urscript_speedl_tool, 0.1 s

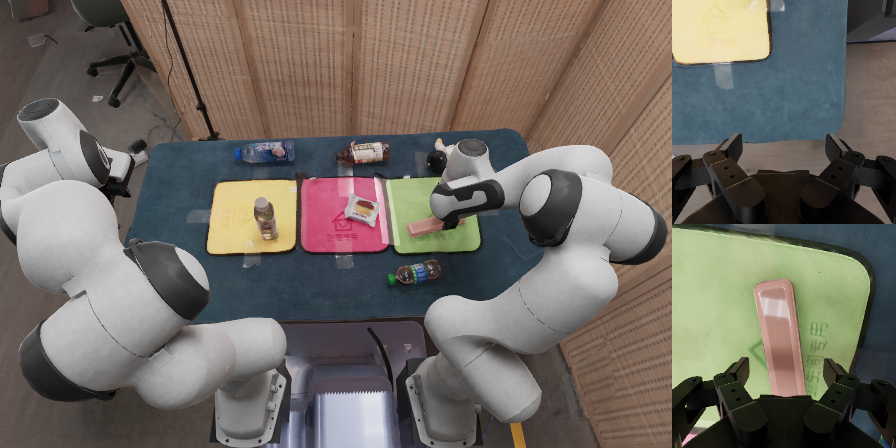R 332 1098 668, 0 100 1, 15 1 -99, 76. L -523 849 532, -1 100 -1, -2 -1 -100, 85. Camera 1161, 0 86 50, 100 0 0

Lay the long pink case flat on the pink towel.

speedl(in_tool([0.000, 0.000, 0.000, 0.00, 0.00, 0.00]), a=5) # right
rq_move(27) # right
speedl(in_tool([0.000, 0.000, 0.000, 0.00, 0.00, 0.00]), a=5) # left
rq_move(0) # left
